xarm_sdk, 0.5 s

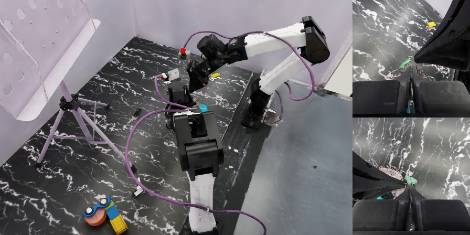R 272 -191 117, 64 34 -69, 25 -94 -23, 2. L 270 -164 102, 28 -89 -35, -79 -42 44, 2. Camera -4 472 844, 28 -55 -79, -89 -45 0
right.set_servo_cartesian([271.9, -190.9, 117.4, -161.2, -43.3, 2.1])
right.set_gripper_position(16)
left.set_servo_cartesian([269.6, -163.6, 101.5, 128.6, -55.9, -15.8])
left.set_gripper_position(15)

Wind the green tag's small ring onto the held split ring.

right.set_servo_cartesian([270.4, -191.5, 115.9, -161.2, -42.0, 3.6])
right.set_gripper_position(0)
left.set_servo_cartesian([276.0, -162.7, 103.2, 134.1, -59.3, -19.3])
left.set_gripper_position(0)
